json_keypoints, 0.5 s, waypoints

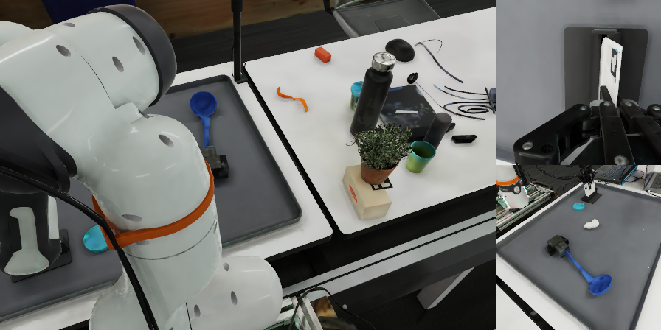R 357 303 67, 27 -1 -96, -96 -4 -27, 3. Camera -207 -11 869, 60 -22 -77, -34 -94 0
{"arm": {"points": [324.5, 304.1, 182.6, 368.2, 303.8, 70.3, 346.2, 302.8, 64.1]}}

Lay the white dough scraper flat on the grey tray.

{"arm": {"points": [309.6, 304.0, 243.1, 351.5, 306.1, 130.2, 332.2, 305.3, 124.8]}}
